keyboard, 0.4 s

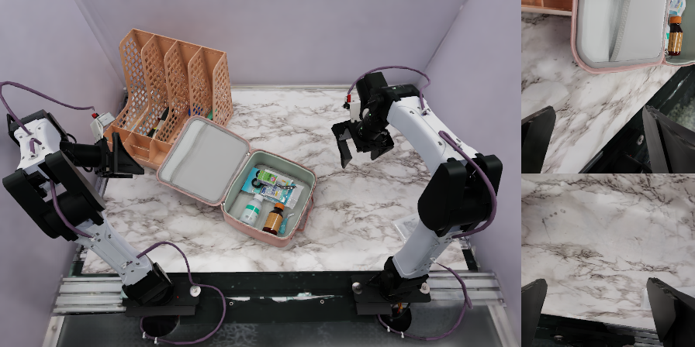R 278 705 456, -5 98 18, 96 0 28, 88. L -345 687 399, 74 60 30, 67 -70 -25, 79. Camera 854, 0 87 49, 100 0 0

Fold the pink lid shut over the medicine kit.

L> d25 f31 w23 q3
